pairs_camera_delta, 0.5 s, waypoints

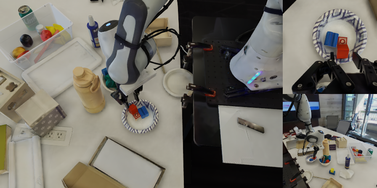R -38 32 931, 18 69 70, -77 54 -34, 45. Camera 921, 0 -46 -89

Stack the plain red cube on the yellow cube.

position x=+3 y=+27 z=+21 rotation rx=-0.9 ry=-0.1 rz=+0.5 grip=+1
